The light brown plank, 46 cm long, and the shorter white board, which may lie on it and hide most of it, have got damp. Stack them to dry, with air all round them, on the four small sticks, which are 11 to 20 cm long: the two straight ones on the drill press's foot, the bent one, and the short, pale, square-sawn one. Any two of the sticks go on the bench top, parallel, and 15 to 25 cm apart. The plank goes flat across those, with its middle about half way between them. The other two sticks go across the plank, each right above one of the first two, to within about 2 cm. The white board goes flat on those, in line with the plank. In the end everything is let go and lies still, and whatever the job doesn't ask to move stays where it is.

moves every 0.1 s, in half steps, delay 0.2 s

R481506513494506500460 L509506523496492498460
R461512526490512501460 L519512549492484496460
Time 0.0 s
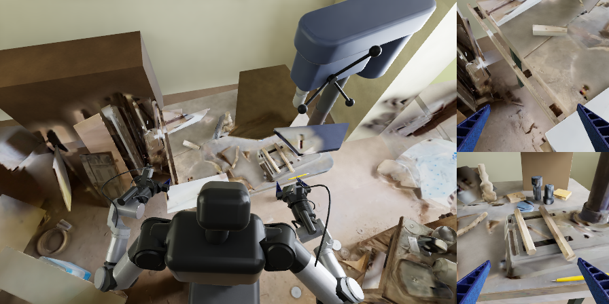C562 R571800370479526594597499522104e594756244 L413802375525557578595500470104e390777261

R442506537490514501463 L532512564492482494464
R440508540488514501482 L532514566492480494484
R438504542490514503493 L534514568492480494494
R458500529494508502500 L525510547496488496500
R455502527492510502500 L525510545494488496500
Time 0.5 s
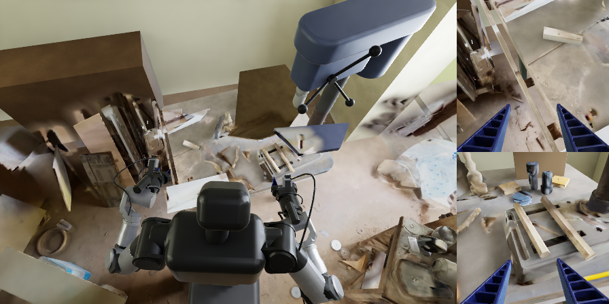C562 R561805377490536593599500510055e585773248 L417806388514563577599495486056e393784277

R452512533488514499500 L523518555490482497500
R434508542488514503500 L536514566492482494500
R456504529492510502500 L525512545494488496500
R456508529492510502500 L524512539494488496500
R452518533488514501500 L525516547492482496500
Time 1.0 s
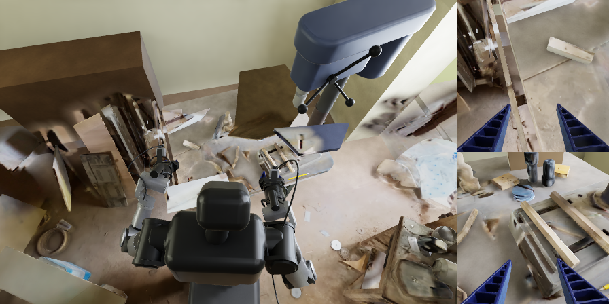C562 R550807385501544590600501499055e570790264 L423809401505567574600491501056e401789296

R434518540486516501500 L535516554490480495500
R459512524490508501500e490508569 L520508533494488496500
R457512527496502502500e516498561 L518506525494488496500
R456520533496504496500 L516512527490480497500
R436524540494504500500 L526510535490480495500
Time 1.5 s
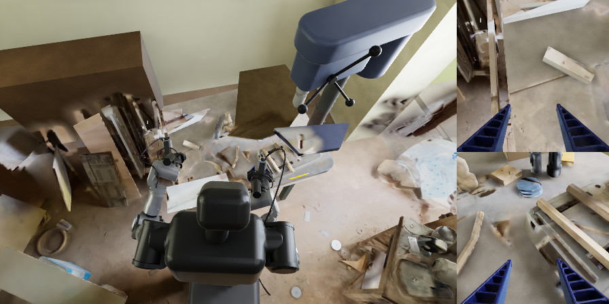C562 R539810392509552585599502488055e557797281 L428813411497572569598488516056e410790310

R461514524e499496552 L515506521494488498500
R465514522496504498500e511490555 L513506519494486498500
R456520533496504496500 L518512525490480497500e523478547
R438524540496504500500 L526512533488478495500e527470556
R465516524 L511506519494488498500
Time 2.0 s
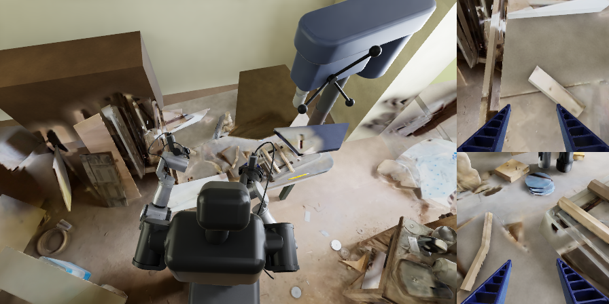C562 R528814400513555582599501484055e555796295 L432815417489577563594487532056e418787321

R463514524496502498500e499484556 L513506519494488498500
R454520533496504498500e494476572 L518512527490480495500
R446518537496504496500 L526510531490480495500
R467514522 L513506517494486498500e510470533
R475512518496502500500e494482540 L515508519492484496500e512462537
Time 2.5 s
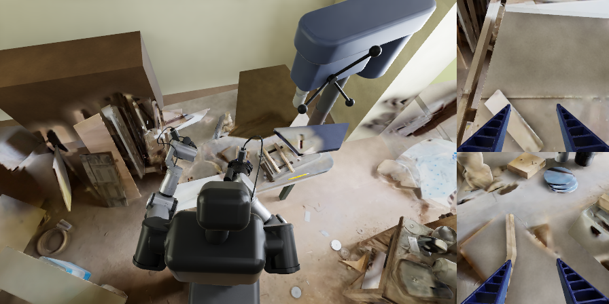C562 R515820409517558580598500480055e549793309 L437818425482583553586487550056e426780333

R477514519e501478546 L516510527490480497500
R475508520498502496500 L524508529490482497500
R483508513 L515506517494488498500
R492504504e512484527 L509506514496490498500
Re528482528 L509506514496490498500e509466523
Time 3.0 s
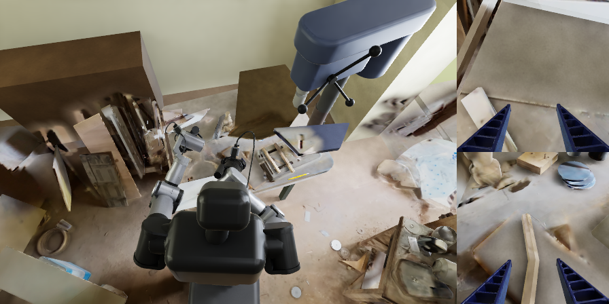C562 R509822413518560578598499478055e545789317 L441820429478586545578488561056e432771341

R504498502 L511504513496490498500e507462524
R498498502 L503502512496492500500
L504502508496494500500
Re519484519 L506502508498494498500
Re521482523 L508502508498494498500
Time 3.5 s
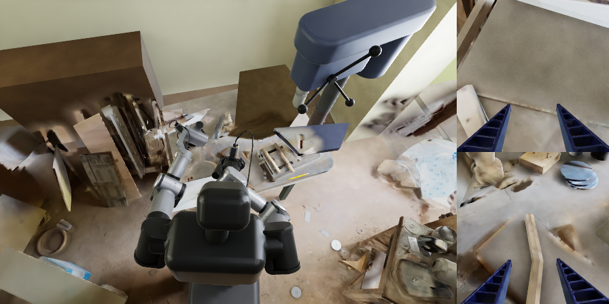C562 R508822413518560578598499478055e547786321 L443821432475588540572489568056e436763346

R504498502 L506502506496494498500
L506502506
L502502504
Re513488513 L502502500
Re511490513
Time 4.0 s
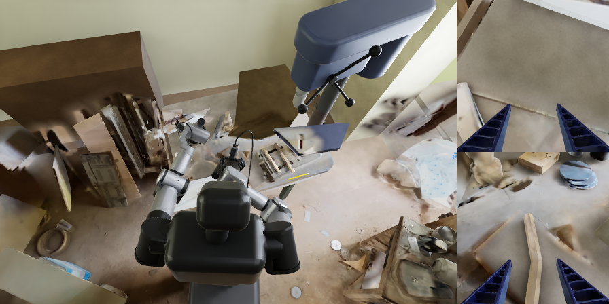C562 R509822413519560578598499478055e549785323 L444822434475589537570490571056e439759348

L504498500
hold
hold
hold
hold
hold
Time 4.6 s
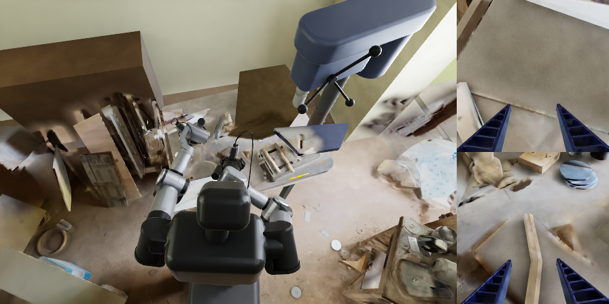C562 R509822413519560578598499478055e550784324 L444822434475589537569490571056e439759348

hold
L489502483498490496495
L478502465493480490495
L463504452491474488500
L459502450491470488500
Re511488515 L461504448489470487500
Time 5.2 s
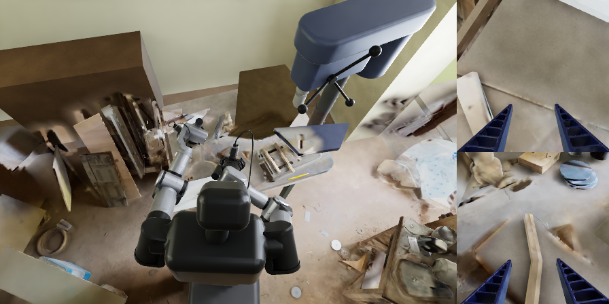C562 R509822413518560578598499478055e551783325 L441822428476592531560489579051e436762347

Re513484517 L461504448489472487500e455516489
R501510510 L465512456491476488500e457516489
R501530514 L468520466494480494500
R507540516 L485534481496490496500
R507540516 L492542494
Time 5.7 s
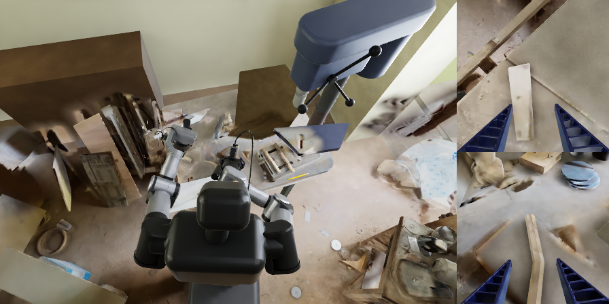C562 R508824414518560578598499478055e551782326 L434823417480596518540491591051e428766344

R504524508500500500460 L496528496500500500460
R504510502500500500460e509490510 L496512496500500502460
R502504500500500502460e509490510 L496502500500500502462
R502500502500500500474 L496502500500500502475
R502500500500502500474 L498502500500500500475
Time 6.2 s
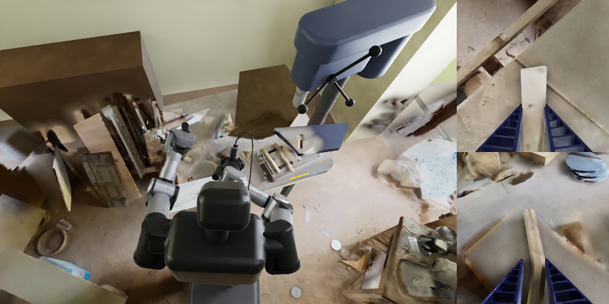C562 R509829416518560578598499479027e551782327 L433829415481597517537491592026e427769343

R502500500500502500474 L498502500500500500475
R498480500 L502482494
R494460498 L503464488
R476460495500484502490 L509466485502512500490e472500496
R465478490500468502490 L511480481502524500490e463508488
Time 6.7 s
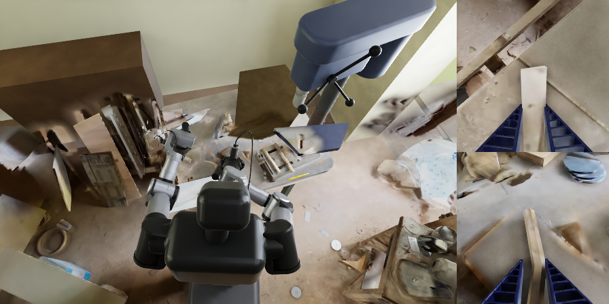C562 R509827416519560578597499478027e552781327 L433827414481597516537492592026e427769342

R459494484500462500490 L510492473502532500490
R451502481500462500490 L516496473502536498490
R447502479500462500490 L516498471502536500490
R447502479500462500490 L518498469502534500490
R447506479500462502490 L518498469502534498490e455504481
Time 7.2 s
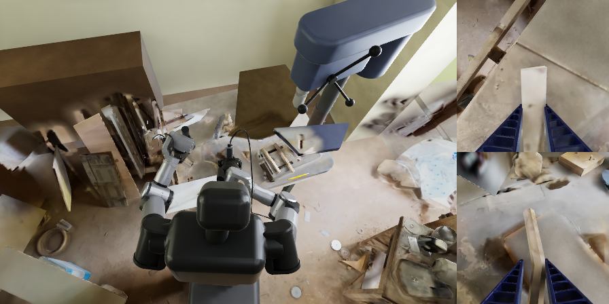C562 R497823412493560580600499510027e560779327 L438823408488597523561490578026e419772338

R449512479500462500490 L516498469502536498490e447496483
R467528486500478500490 L512498471502536500490
R484538493500494500490 L518500469502536500490
R496532496 L518500471502534500490
R500514498 L518500469502534498490e453482489
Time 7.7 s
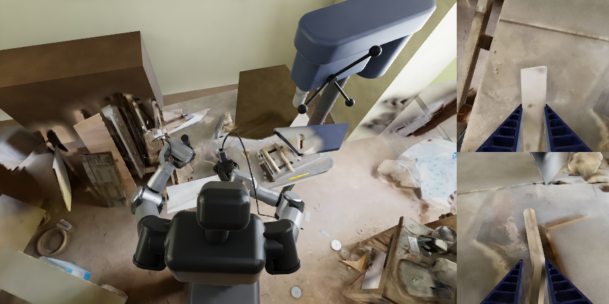C562 R487827409474559576594499533027e564778327 L442823400496597526581488558026e410774333

L514504473502532498490e447476491
L505510480502526502490
L507510486500516500490
L502510492500506500490
L500512496e480482503
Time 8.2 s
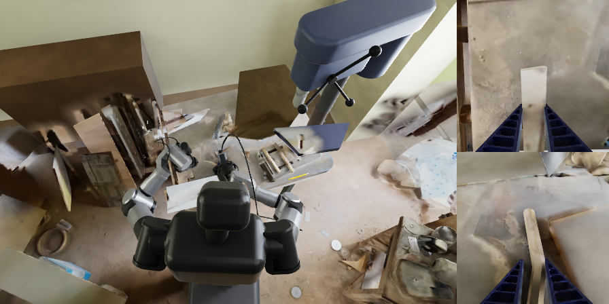C562 R487829408474560576594499533027e563779326 L446824394504596527593486534026e402772330

L500514498e478478505
L498508500
L500508498
L498508498
L498510498e488488503
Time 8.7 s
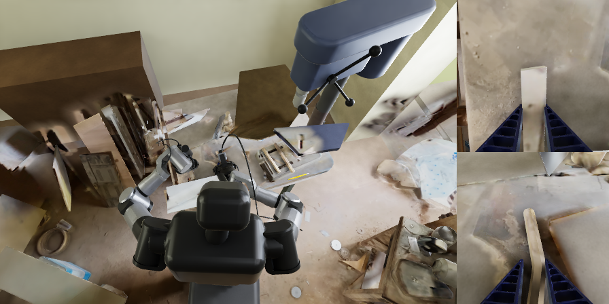C562 R487829408474560576594499533027e563779326 L447827393505596527594486532026e399770330

L498508500e488484505
L496502500
hold
hold
hold
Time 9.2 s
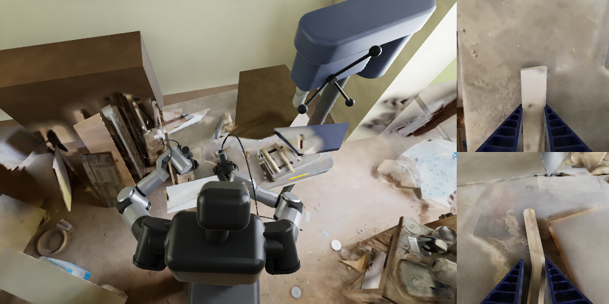C562 R487829408474560576594499533027e563779326 L447829393505596527594486533026e398769330

R500500500500500500520 L498500500500500500519
R500500500500500500520 L500500500500500500519
R500500500500500500517 L500500500500500500516
hold
hold
hold
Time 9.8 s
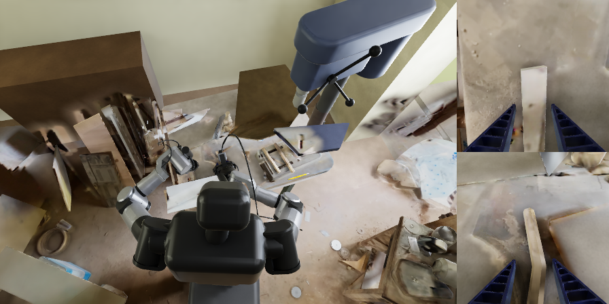C562 R487830408474560576594499533045e563779327 L447829393505596527594486533044e398768330

hold
R504470494 L500472500
R509442489 L500446500
R531444486 L496446496504500494500
R553466481 L491466486505500488500e455476479
R569480476500498500500 L489478479505500486500e448478467
R539486484 L493486486504502492500
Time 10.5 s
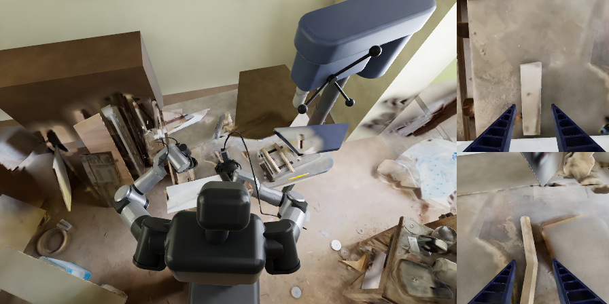C562 R493821405474560576594499533045e570776326 L446820391509595528593481533044e394765329

R541490490 L493492480505500488500
R555490485500496500500 L486492473509500479500
R573492486 L480494465509500477500
R545492489e538490470 L487498477505500486500
R546494493e536488470 L489498477505500486500
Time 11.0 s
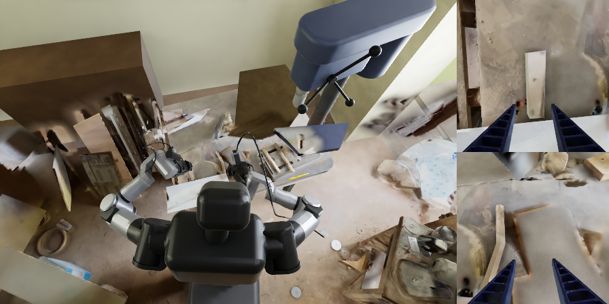C562 R506819402473560575594499534045e583771321 L444817386521592533589468531044e384763319

R558490497500496502500 L488492471507502480500
R576490500 L480494465507500478500
R550492499 L485498477505498486500
R546494501 L485498477505500486500
R558490503500496500500 L486494471507502480500
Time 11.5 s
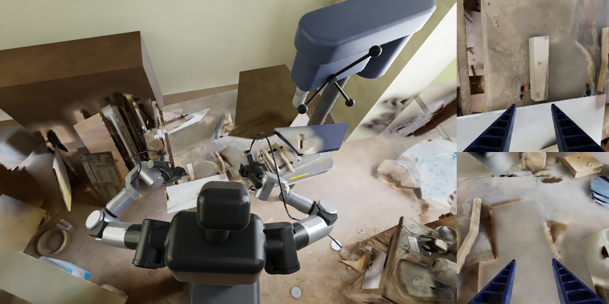C562 R522817401472560575593499536045e596763313 L440816379537585538582451529044e375762301

R577490507 L478496465507498480500
R553494507e525474478 L485498477505498486500
R551496507 L485498477505498486500
R562494506500498500500 L484494473507500480500
R581492509 L480496467507498478500
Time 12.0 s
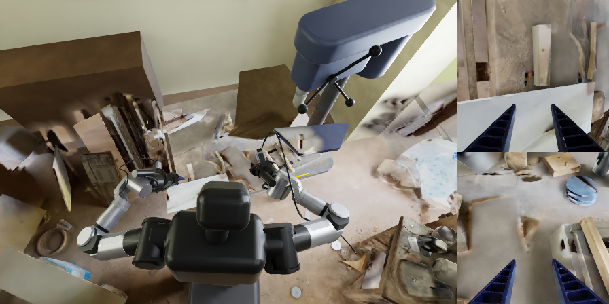C562 R534815402470560574593499538045e603755308 L438814373549576542575438525044e372761287

R553494507 L483500479503496486500
R553494507500498500500 L483500479503498486493
R560494506 L484494473507500480493
R583492511 L476498467507496478495
R551494507 L483500477505496486500
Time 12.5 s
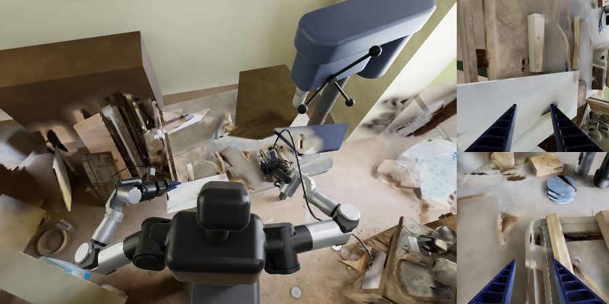C562 R549813404468560574592500540045e608745304 L435813366562564546563425520040e374762273

R553494507500498498500 L480500473505498486500
R560494506 L478494463507500480500
R585492511 L469498456505498478500
R553496507 L478500471503498486500
R545494507502498498500 L476500463505498482500
